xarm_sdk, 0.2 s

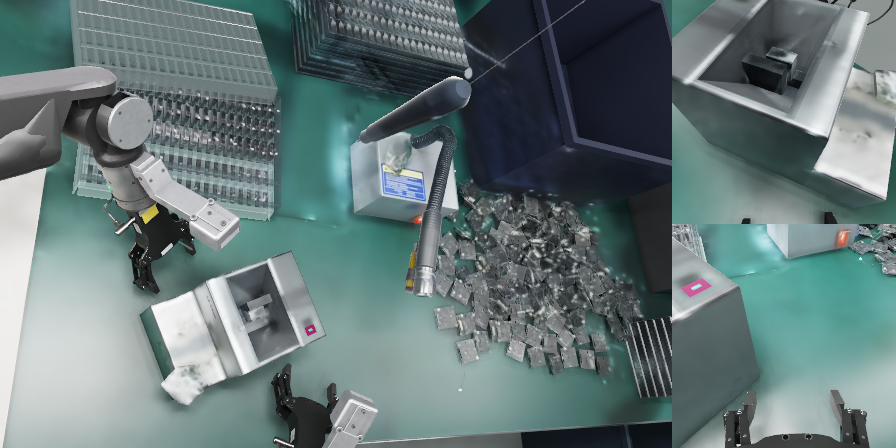R 339 -247 41, 84 6 -55, 7 -100 0, 70. L 396 13 31, -17 -61 -78, -97 26 0, 70. Camera 123 88 860, 48 -28 -83, 35 -81 47
right.set_servo_cartesian([338.8, -246.6, 40.9, -179.9, -57.0, 3.6])
right.set_gripper_position(850)
left.set_servo_cartesian([396.1, 13.2, 30.6, 179.7, -38.9, -105.0])
left.set_gripper_position(850)

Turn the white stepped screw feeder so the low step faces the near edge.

right.set_servo_cartesian([342.2, -243.5, 41.3, -179.8, -57.0, 3.6])
left.set_servo_cartesian([394.0, 10.7, 30.6, 179.7, -38.9, -105.0])
